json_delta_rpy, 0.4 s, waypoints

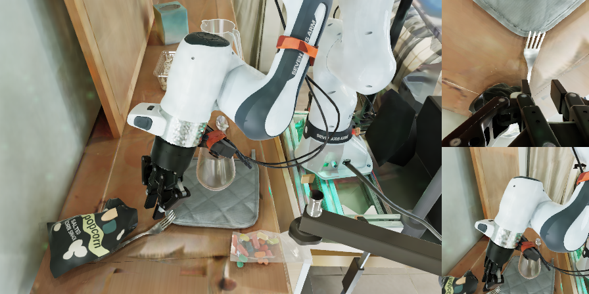R 425 323 77, 32 25 -91, -64 77 -1, 28. Camera 286 736 610, 1 -75 -67, -100 -2 0

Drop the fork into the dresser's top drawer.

{"arm": {"position": {"x": 3.7, "y": 5.6, "z": -9.0}, "rotation": {"roll": 0.1, "pitch": 0.7, "yaw": -0.8}, "grip": 0.33}}
